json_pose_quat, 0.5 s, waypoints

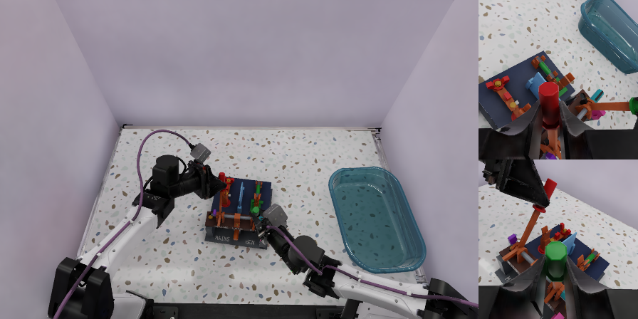R 249 -21 237, 80 59 1, 59 -80 15, 18. L 350 79 223, 52 -79 -32, -69 -61 38, 18. Camera -94 14 996, 56 1 -83, 1 -100 -1
{"right": {"position": [0.249, -0.021, 0.237], "rotation": [0.170, -0.648, -0.271, -0.692], "gripper": 0.018}, "left": {"position": [0.350, 0.079, 0.223], "rotation": [0.375, 0.779, -0.230, 0.447], "gripper": 0.018}}

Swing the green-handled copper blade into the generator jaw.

{"right": {"position": [0.249, -0.021, 0.239], "rotation": [0.167, -0.645, -0.265, -0.697], "gripper": 0.000}, "left": {"position": [0.300, 0.089, 0.248], "rotation": [0.314, 0.638, -0.314, 0.629], "gripper": 0.000}}
